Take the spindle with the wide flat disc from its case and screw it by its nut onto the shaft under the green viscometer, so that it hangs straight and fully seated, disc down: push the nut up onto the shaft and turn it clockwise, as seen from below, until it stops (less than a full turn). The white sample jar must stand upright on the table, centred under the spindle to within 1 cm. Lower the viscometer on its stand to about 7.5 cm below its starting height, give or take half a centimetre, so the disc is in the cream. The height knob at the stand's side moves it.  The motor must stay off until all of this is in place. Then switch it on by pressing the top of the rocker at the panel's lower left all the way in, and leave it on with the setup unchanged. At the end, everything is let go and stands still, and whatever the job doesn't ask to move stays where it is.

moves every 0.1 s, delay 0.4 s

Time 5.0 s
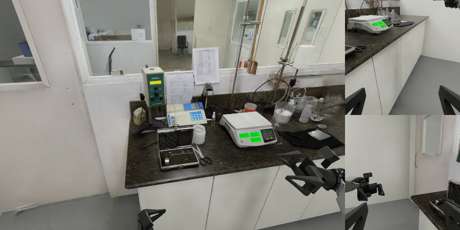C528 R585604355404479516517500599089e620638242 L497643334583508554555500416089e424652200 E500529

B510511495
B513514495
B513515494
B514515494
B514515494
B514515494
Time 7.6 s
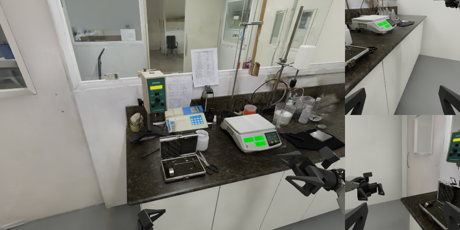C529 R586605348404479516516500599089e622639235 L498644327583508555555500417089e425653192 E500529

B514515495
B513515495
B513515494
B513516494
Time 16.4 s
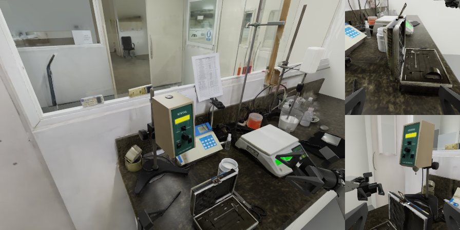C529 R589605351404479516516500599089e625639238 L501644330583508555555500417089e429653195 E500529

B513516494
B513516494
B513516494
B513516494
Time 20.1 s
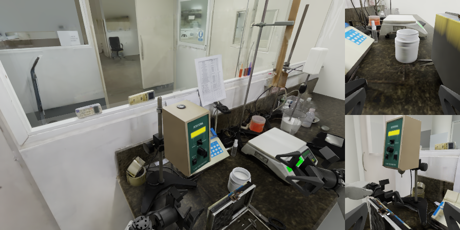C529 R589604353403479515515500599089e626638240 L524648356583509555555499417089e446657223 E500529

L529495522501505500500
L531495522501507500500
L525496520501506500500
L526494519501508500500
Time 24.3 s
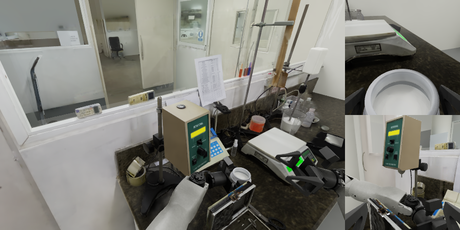C529 R589604353403479515515500599089e626638240 L579649385596509526526500403089e475637276 E500529

L502498500500500500460
hold
hold
L501498500
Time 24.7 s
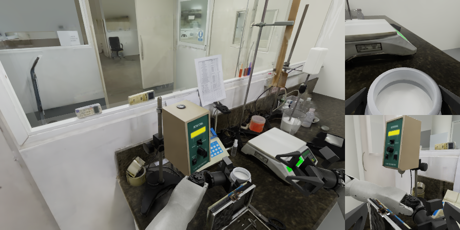C529 R589604353403479515515500599089e626638240 L578649386596509525526499403083e475636276 E500529

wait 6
L495492498
L490485497
L477486493500498499490
L465488491501497498490
L471492494501497498490
L471496494500497499490
L469493492500496498490e472509484
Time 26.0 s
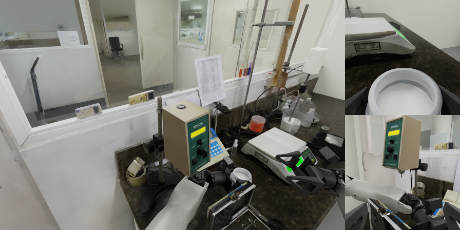C529 R589604353403479515515500599089e626638240 L578648384596511525526499403082e473638275 E500529

L472489489501497498490
L469493486501495498490
L466496483501492499490
L471495482501492499490
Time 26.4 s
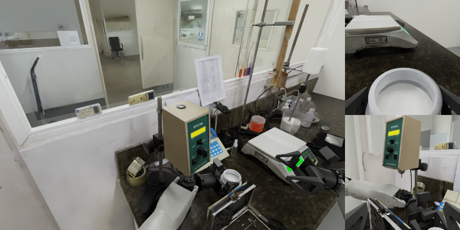C529 R589604353403479515515500599089e626638240 L566648381595511530530499405082e464642269 E500529

L474497479500492499490
L473494478501491498490
L474491480502492498490
L472495479501494499490
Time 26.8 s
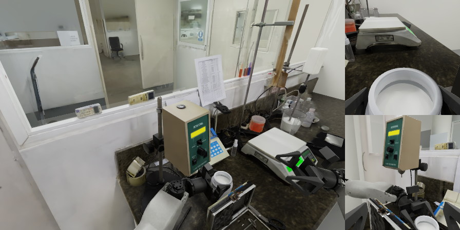C529 R589604353403479515515500599089e626638240 L554647376592511538538499408082e454647259 E500529

L469496479501495499490
L472493483501496498490
L471494485501497499490
L467493486501497499490
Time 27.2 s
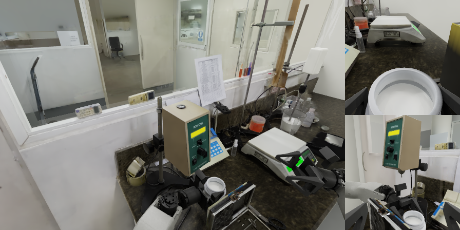C529 R589604353403479515515500599089e626638240 L545647369587511548548499412082e447652247 E500529

L476490489
L476493497e489498490
L472494505e489497496
L470494507
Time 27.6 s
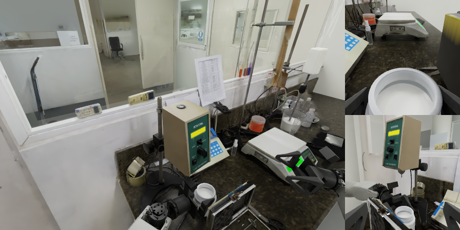C529 R589604353403479515515500599089e626638240 L533648362584511553553500415082e440653237 E500529

L474493508
L478494507
L488494504
L490494503
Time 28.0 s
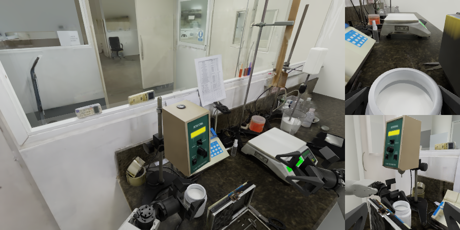C529 R589604353403479515515500599089e626638240 L524647362584511554554499416082e435653233 E500529

L491494503
L489494504
L489494504
L489494504
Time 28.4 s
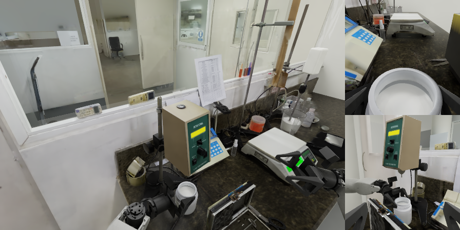C529 R589604353403479515515500599089e626638240 L516647364583511554555500416082e431652234 E500529

L490494504
L491494504
L492494503
L494494502
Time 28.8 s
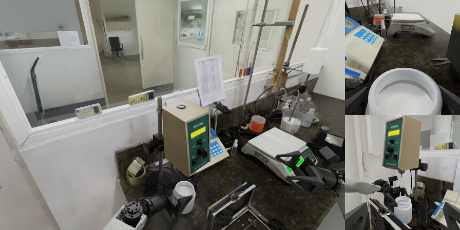C529 R589604353403479515515500599089e626638240 L514647365584511554554499416082e430651234 E500529

L497494501
L498494500
L498494500
L499494500
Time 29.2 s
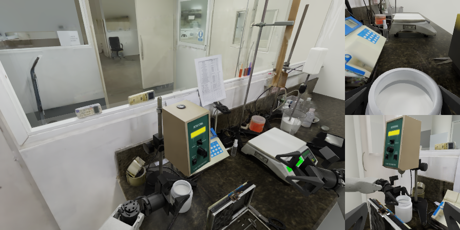C529 R589604353403479515515500599089e626638240 L511647366584511554554499416082e429651234 E500529

L499494501
L500495500
L500496500
L500496500
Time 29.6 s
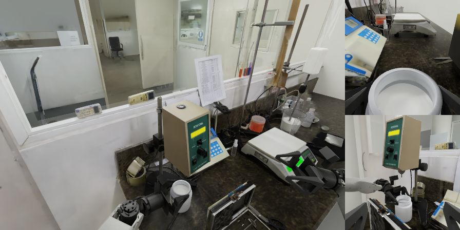C529 R589604353403479515515500599089e626638240 L511647366584510554554500416082e429651234 E500529

L501497500
L500498500
hold
hold
L500494500
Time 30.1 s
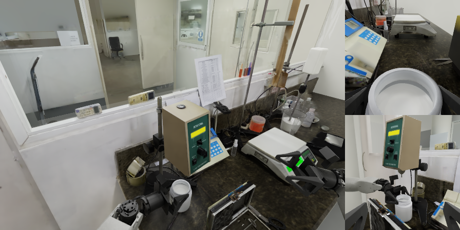C529 R589604353403479515515500599089e626638240 L510646366584510554554500416082e429651235 E500529

L500489500
L490490498
L480494496
L472500494
L471505492
L475505491
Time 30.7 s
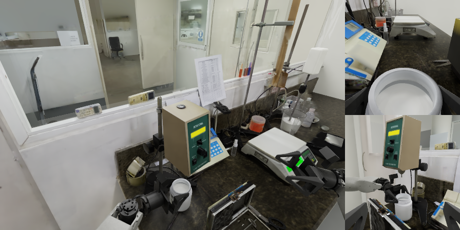C529 R589604353403479515515500599089e626638240 L510644366584509554554500416082e428650234 E500529

L477505492
L486509495
L495513497
L501515499
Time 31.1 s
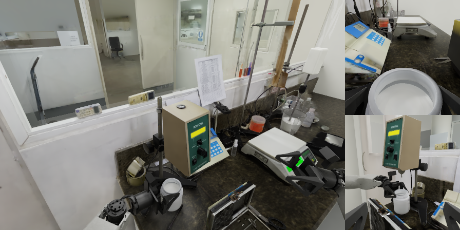C529 R589604353403479515515500599089e626638240 L500643364584509554554500416082e423649231 E500529

L502514499
L502511499
L501509498
L504508497
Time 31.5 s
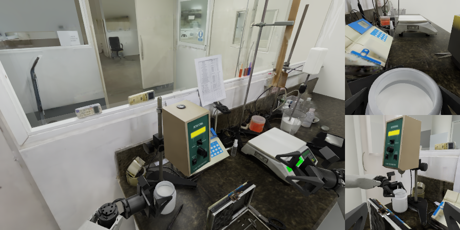C529 R589604353403479515515500599089e626638240 L495645363584509554554500416082e419648229 E500529

L506506495
L508504494
L509503494
L509503494
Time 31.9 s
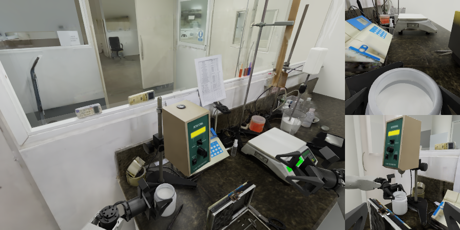C529 R589604353403479515515500599089e626638240 L495648363584509554554500416082e420648228 E500529

L509503494
L508503494
L508503494
L506503496
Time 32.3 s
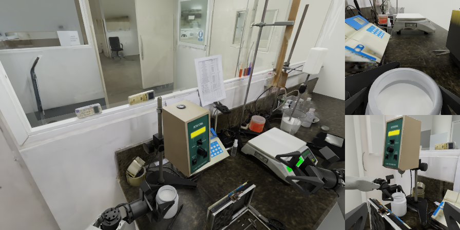C529 R589604353403479515515500599089e626638240 L497649361584509554554500416082e421649227 E500529

L506503495
L506503495
L506503496
L505503497
